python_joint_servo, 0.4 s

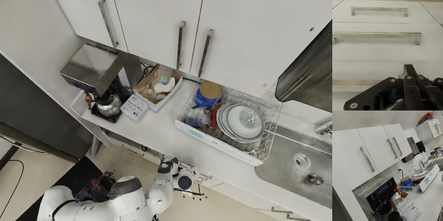R joints -46 60 18 -108 14 179 -70, 562 -274 -124, 31 10 -94, -27 96 2, 0. Camera 338 -293 1185, 34 29 -89, 64 -77 -1
arm.servo_j([-0.811, 1.041, 0.316, -1.883, 0.245, 3.116, -1.218])
arm.gripper.move(0.000)

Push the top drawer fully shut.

arm.servo_j([-0.877, 0.959, 0.349, -1.994, 0.240, 3.143, -1.234])
